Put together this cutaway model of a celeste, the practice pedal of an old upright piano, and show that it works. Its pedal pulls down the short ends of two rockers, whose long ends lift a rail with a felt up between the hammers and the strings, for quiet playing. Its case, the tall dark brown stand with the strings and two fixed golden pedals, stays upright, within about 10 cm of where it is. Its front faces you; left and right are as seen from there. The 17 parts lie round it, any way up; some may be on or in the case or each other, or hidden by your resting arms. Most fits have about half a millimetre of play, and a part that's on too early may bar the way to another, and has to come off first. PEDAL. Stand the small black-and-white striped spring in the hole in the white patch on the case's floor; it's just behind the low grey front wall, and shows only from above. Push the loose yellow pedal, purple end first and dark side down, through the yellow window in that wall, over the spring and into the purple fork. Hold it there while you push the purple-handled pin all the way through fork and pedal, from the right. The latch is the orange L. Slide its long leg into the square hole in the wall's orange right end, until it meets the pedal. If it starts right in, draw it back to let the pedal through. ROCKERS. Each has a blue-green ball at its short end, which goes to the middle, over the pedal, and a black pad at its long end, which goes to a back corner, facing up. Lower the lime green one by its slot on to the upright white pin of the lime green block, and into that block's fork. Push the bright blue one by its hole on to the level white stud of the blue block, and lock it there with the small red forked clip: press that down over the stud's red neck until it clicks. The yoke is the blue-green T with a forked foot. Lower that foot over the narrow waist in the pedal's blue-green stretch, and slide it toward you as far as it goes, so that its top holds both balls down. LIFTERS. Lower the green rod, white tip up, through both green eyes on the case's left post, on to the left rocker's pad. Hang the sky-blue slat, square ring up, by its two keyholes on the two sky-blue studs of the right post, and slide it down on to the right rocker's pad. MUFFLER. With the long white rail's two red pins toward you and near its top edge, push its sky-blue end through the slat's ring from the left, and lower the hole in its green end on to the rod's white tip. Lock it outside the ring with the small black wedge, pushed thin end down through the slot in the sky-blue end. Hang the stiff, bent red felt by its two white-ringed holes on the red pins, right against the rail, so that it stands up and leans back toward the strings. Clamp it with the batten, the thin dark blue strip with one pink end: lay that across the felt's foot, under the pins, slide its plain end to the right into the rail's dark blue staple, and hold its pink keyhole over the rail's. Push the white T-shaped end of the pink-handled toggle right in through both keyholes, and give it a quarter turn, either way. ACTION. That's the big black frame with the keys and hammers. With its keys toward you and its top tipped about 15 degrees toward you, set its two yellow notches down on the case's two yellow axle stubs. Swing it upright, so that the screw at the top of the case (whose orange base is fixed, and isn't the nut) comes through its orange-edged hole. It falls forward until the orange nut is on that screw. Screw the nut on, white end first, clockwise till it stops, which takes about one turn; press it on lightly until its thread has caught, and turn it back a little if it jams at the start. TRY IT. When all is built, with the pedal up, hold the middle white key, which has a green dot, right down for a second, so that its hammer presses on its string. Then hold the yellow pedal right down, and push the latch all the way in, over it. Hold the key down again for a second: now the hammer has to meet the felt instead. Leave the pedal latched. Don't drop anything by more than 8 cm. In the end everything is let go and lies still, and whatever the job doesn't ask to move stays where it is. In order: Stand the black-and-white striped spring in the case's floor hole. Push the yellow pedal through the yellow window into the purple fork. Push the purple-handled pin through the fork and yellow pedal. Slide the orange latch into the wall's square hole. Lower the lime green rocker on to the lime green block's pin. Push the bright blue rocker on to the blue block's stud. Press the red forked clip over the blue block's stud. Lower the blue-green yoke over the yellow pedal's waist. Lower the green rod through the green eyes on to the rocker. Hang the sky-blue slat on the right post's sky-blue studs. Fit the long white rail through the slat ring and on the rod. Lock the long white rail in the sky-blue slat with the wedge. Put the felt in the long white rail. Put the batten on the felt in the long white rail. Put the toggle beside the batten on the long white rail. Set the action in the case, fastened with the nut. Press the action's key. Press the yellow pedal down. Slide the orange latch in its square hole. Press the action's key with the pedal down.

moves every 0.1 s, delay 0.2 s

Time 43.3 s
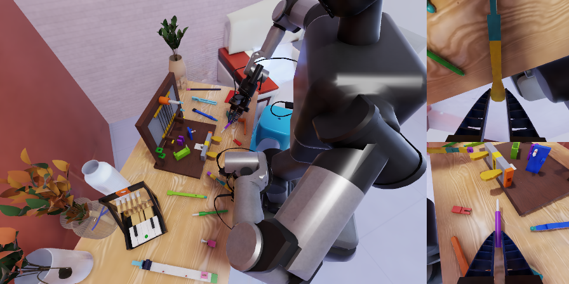C556 R524697410456570444421500561011e583587466 L532696303509599492562501578028e524602250

L504500502501500498490e500500500
L514500508503502494490e499499501
L526499516507505490490e498499502
L538497524510506485490e497499503
L548493530513507482490e496500504
L553487536516506480490e495499505
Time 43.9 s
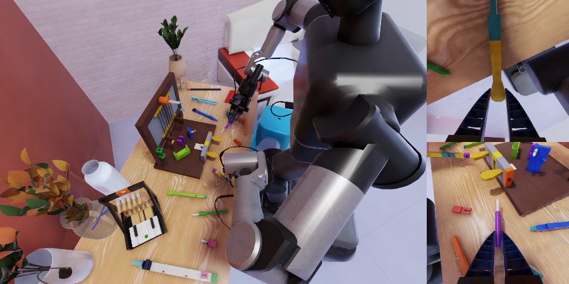C556 R524697410456570444421500561011e583586466 L540696308520598498565488575028e524602250

L555480538518505479490e494499506
L552473541519503479490e493499506
L547468543519500479490e493499507
L538465544519496481490e493499507
